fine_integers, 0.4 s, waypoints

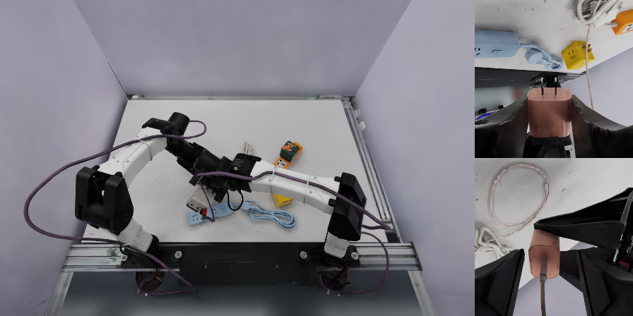R 246 94 172, 35 42 -84, 35 77 53, 55. L 265 103 149, -3 -53 -85, 75 -57 33, 43. Camera -112 12 853, 52 0 -86, -1 -100 0
24608,9389,17246,6468,27186,7489,5470,26491,10320,14912,23899,10726,-3445,4262

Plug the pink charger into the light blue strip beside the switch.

25035,9287,16312,6435,27149,7368,3781,26493,10306,14924,23904,10715,-3441,0
